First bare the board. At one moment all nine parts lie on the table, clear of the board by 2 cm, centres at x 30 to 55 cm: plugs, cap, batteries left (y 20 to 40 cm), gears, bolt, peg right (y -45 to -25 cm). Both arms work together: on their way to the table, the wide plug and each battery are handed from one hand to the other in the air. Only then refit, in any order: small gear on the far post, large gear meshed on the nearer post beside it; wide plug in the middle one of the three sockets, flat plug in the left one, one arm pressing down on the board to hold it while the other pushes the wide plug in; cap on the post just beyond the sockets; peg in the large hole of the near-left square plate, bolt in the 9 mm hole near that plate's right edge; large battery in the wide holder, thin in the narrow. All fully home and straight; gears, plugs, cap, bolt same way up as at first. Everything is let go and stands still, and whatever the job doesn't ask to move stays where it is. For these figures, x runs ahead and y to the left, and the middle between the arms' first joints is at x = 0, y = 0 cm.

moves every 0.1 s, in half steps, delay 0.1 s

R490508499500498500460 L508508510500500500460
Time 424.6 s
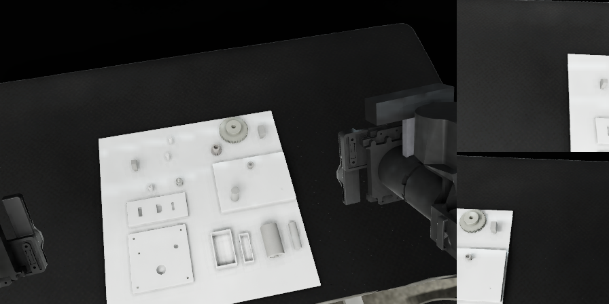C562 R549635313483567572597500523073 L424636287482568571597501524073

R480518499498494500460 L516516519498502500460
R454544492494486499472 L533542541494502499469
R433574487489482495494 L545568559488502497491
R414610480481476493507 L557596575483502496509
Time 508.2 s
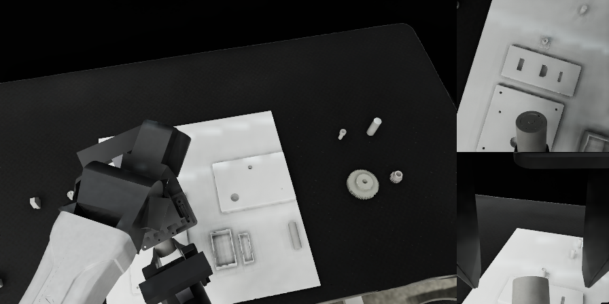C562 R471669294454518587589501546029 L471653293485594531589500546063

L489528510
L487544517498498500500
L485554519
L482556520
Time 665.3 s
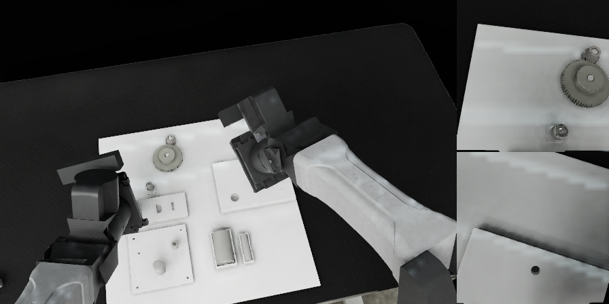C562 R515676326480591537588500548027 L454679315498570572597483519007

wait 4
L504500499
L506500500
L510500501
L510500501
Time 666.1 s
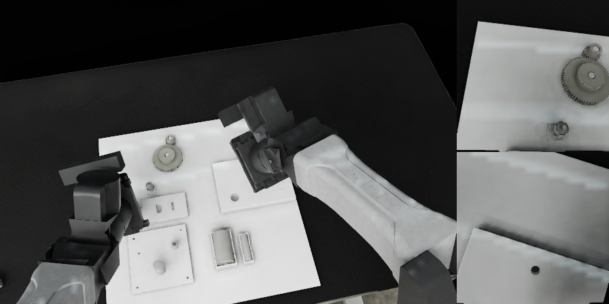C562 R515676326480591537588500548027 L455680314498570571597484519007

L506500501
hold
hold
hold
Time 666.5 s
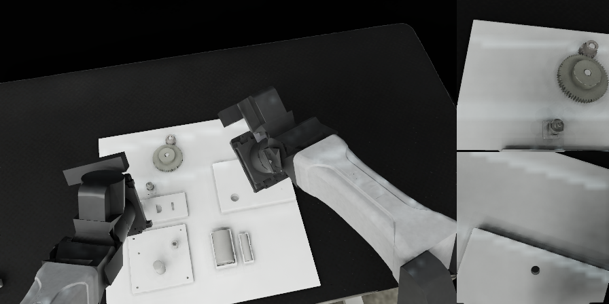C562 R515676326480591537588500548027 L456680314498570571597485518007

hold
L500500500
L500502500499498498494
L500506500
L500506500
L500506500498500500494
L500506500
hold
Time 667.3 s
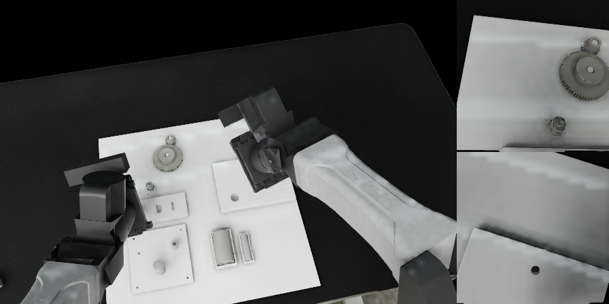C562 R515676326480591537588500548027 L456681314498571570597485519007

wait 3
L500504500
L500508500498500500494
L496508501
L494508500498498500494
L489508501
L487508503498496500494
L486508505
L483508508
L485508511
L485510511
L487510511496496499494
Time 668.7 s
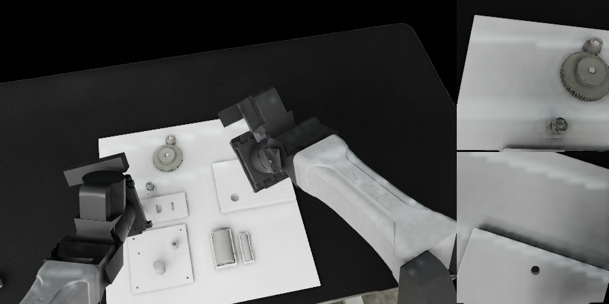C562 R515676326480591537588500548027 L455682314498571570597484519007

L487512511
L487512511
L487514509494496500494
L488514507494496500494
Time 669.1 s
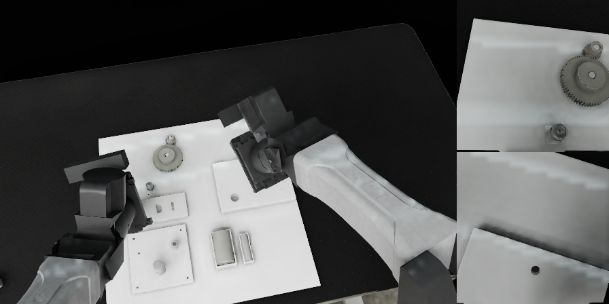C562 R515676326480591537588500548027 L455682316498571570597484519007

L487514503
L487514501
L487514501
L487514501
L487514501
L487514501
L487512501
L487512501
L487514501
L495492503502498500494
L502470507506500500494
L505462497501502496494
L509454490493504494494
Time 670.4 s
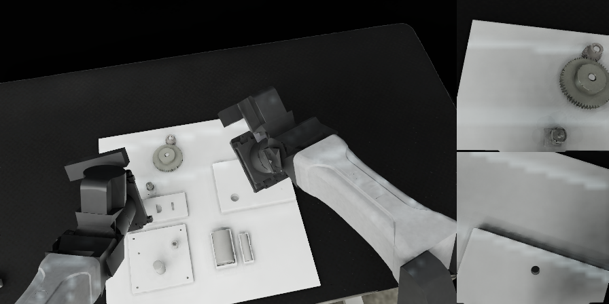C562 R515676326480591537588500548027 L455682316498572570597484519007

L502460490491504494494
L496468501497504495493
L498474510501504494493
L497480512501502494493
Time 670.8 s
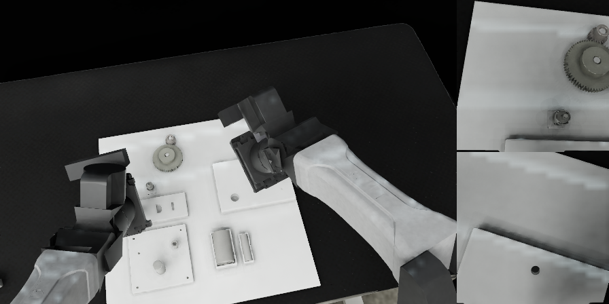C562 R515676326480591537588500548027 L455682312498577563597486520007

L497484512
L497486514
L497486514
L497486514
L497486512
L497486512
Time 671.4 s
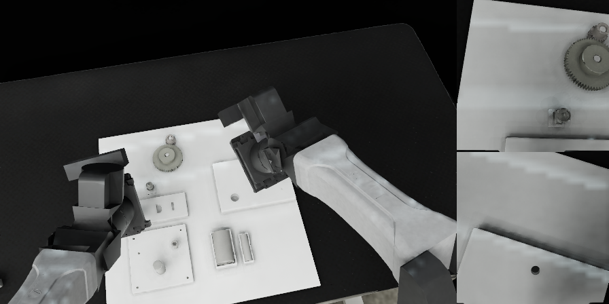C562 R515676326480591537588500548027 L455682312499578563597485520007

L497486512
L497486512
L498488510
L500490506
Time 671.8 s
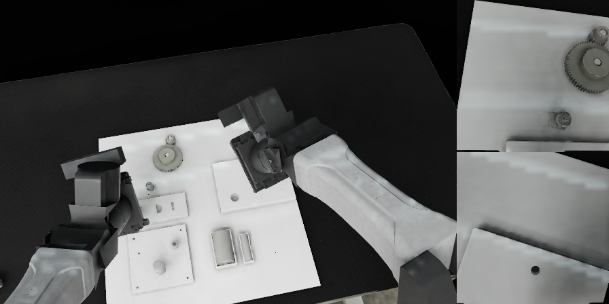C562 R515676326480591537588500548027 L455681313500578563597484520007

L501494502
L500496502
L500496502
L500496502
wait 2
L500500500500500502493
L500502500
L500506498498500501493
L500510498
L500512498
L500514498496500501493
L501514496
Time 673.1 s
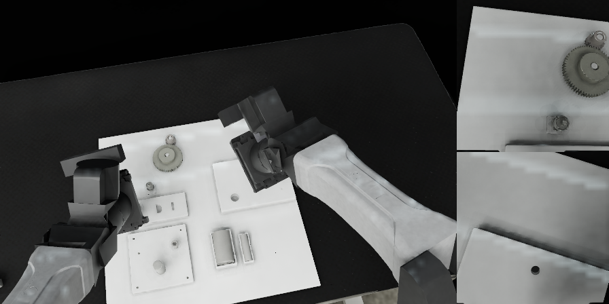C562 R515676326480591537588500548027 L455681313500577564597484519007

L500512498
L500510498
L500510498
L501510496
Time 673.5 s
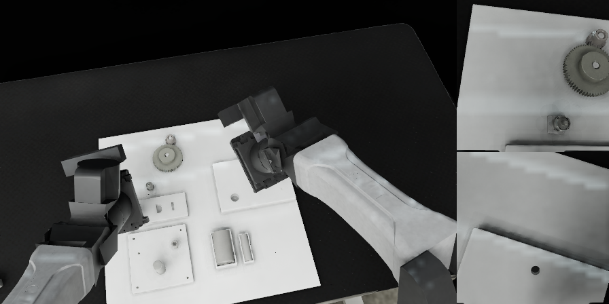C562 R515676326480591537588500548027 L455681314500578563597484519007

L501506496
L500504498
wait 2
L500506498
L500510498498500501494
L499510498
L497510497
L495510497
L494510499498498500494
L492510500
L490510499
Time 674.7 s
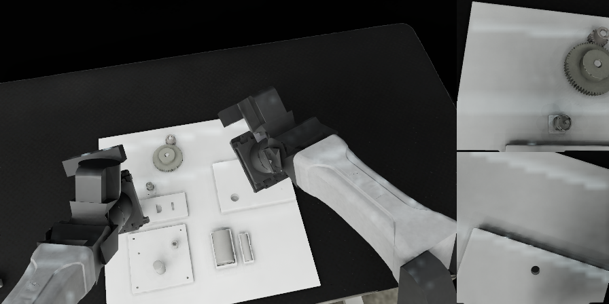C562 R515676326480591537588500548027 L455682314500578562597484519007

L490510499
L491506502
L491508502
L491506502498498501494
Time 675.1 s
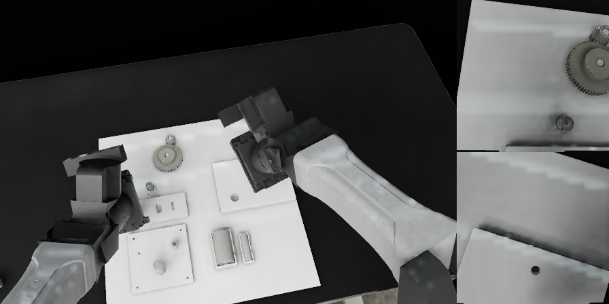C562 R515676326480591537588500548027 L455683314500579562597484519007

L491506504
L491506504
L493506504
L493506502
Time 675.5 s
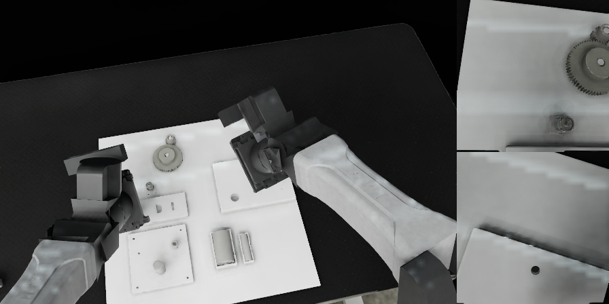C562 R515676326480591537588500548027 L455683314500579561597485519007

L493506502
L493506502
L493506502
L493506502
L493506502
L493506502
L493506502
L493506502
L501504496504500509494
L508500492508502518494
L507502487509502523494
L504502485510500525494
L502500484509498521494
L502500484508498518494
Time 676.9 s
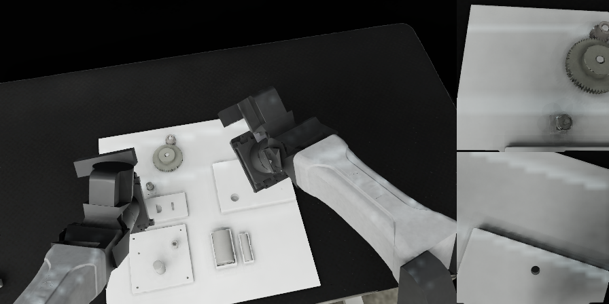C562 R515676326480591537588500548027 L455684314493577564598493518007

L500500485505498514494
L495502486502498509494
L495504486
L498506485
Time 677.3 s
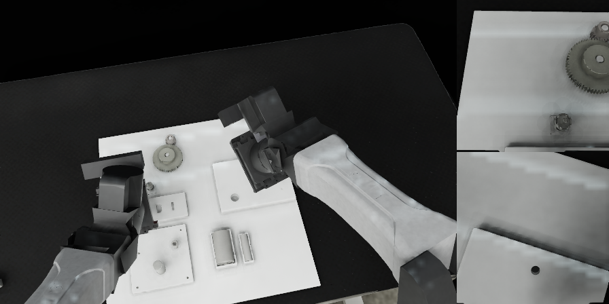C562 R515676326480591537588500548027 L455684314489575565598498518007

L496506484
L495508486
L495508486
L497508487
L496506491
L496502493
L496502493
L498502493
L498502493
L498502493
L498502493
L498502493
L496502493
L496502493
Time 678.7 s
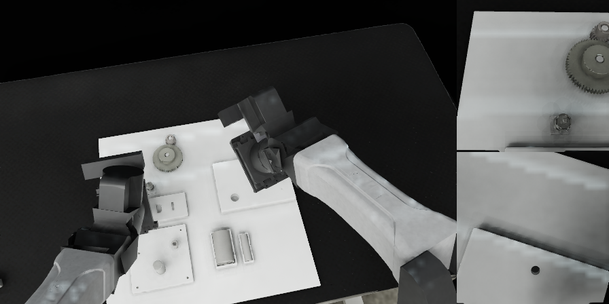C562 R515676326480591537588500548027 L455684314489575566598499518007

L496502493
L496504493
L496502493
L496502493498500501525
L496502493498500501525
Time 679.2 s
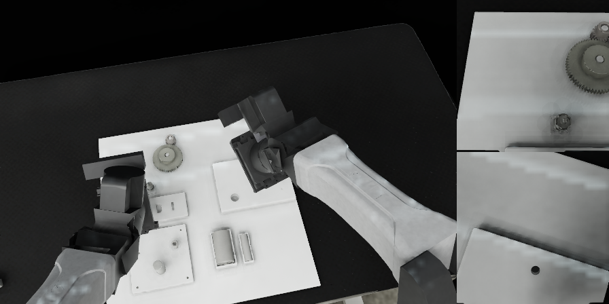C562 R515676326480591537588500548027 L455684314489574566598499518008

L498502493498500500522
L501502494
L504502493
L503502495
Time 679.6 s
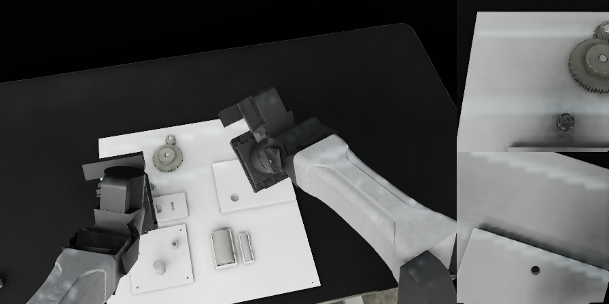C562 R515676326480591537588500548027 L455684314487574566598500519031

L503500495
L505498497
L504496499
L504496499
L507480506507502498500
L507464512511502497500
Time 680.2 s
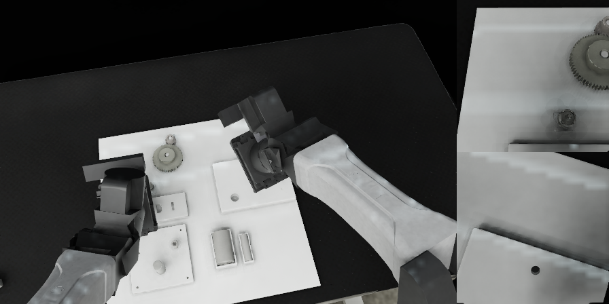C562 R515676326480591537588500548027 L455685313488575565598500518031

L506432516517500496500
L505404520526500494500
L495400513526498494500
L484412504522496495500
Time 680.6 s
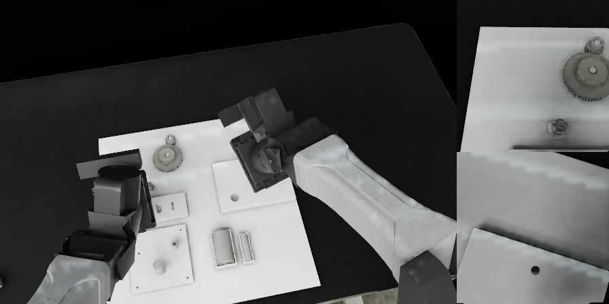C562 R515676326480591537588500548027 L455677314489570570598498518031

L467446483511494497500
L449478466502492499500
L424498441496488499500
L409504427492486500500
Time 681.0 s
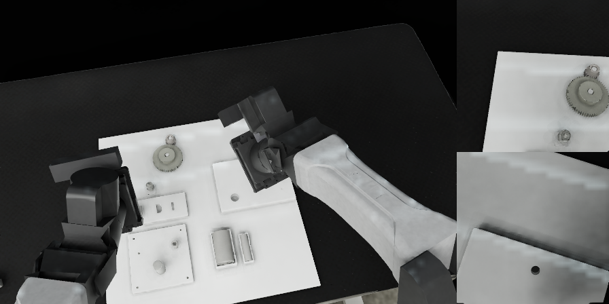C562 R515676326480591537588500548027 L450668311488566574598494521031

L396500415491486502500
L390496412493486502500
L389498410493488502500
L391500408491488502500
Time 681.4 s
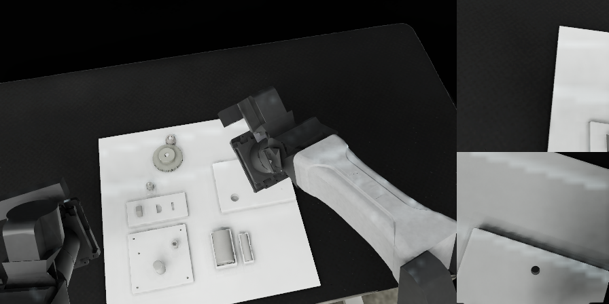C562 R515676326480591537588500548027 L432669296480570568594496532031

L393504409489490501500
L393504409489492501500
L405502420491494502500
L417502429493498504500
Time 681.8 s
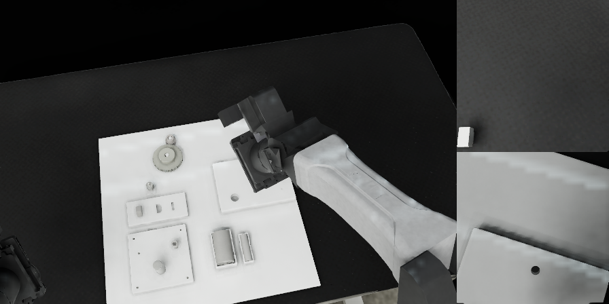C562 R515676326480591537588500548027 L412671279473575560590497544031

L438504451495502503500
L449510464495502503500
L466520489
L473534508
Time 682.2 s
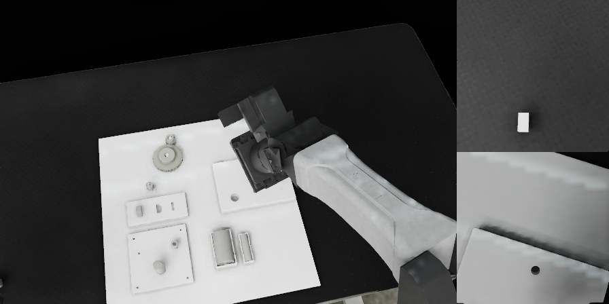C562 R515676326480591537588500548027 L401671271470576557588499547031

L483538516
L492538515
L496524507
L497514505
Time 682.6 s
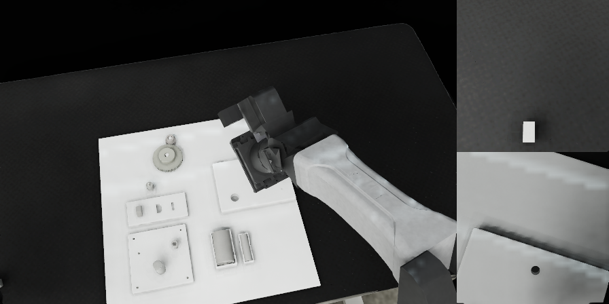C562 R515676326480591537588500548027 L399675273471577557589500546031

L498510501
L498510501
L497510503
L497510503
L498508501
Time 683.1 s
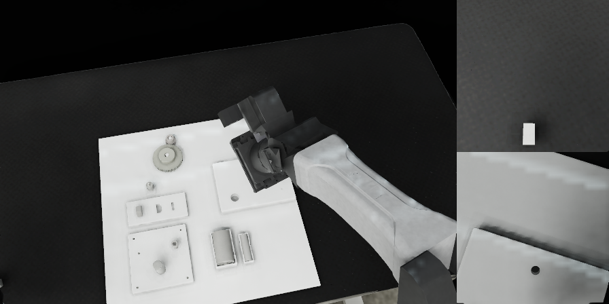C562 R515676326480591537588500548027 L399676273471577557589500546031

hold
hold
hold
L490500514
L483502527
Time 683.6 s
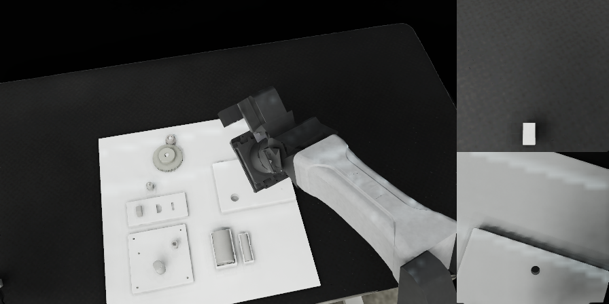C562 R515676326480591537588500548027 L399677273471577556589500546031

L472498544
L459482564505500503500
L457482561509498506500
L467492547509498506500
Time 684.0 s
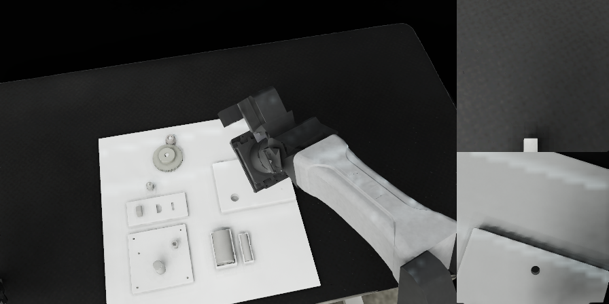C562 R515676326480591537588500548027 L395681278473579554589499546031

L481506524505498503500
L486510513
L490506508
L496510501
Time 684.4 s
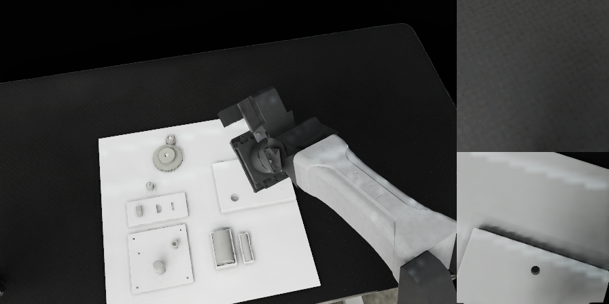C562 R515676326480591537588500548027 L393682282471577557589500546031

L501514496
L503516495
L503514495
L503508497
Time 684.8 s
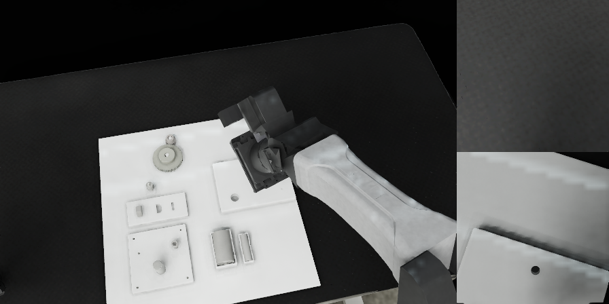C562 R515676326480591537588500548027 L392684282471576557589500546031

L501506496
L500504498
L500504498
L500504498
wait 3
L500502498498500500469
L500502498498500500469
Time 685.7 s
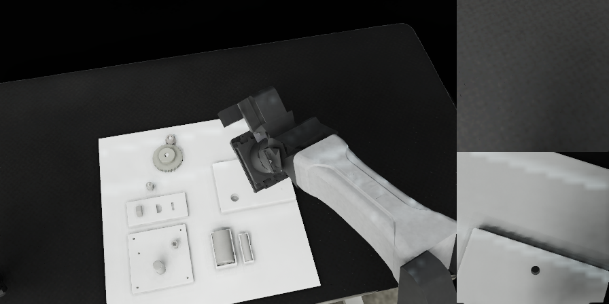C562 R515676326480591537588500548027 L392684282471577557589500546024

L500500498500500500483
L500500500500500500491
L500500498500500500491
L500500498500500500491
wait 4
R500508500500500500472 L500484502503500503491
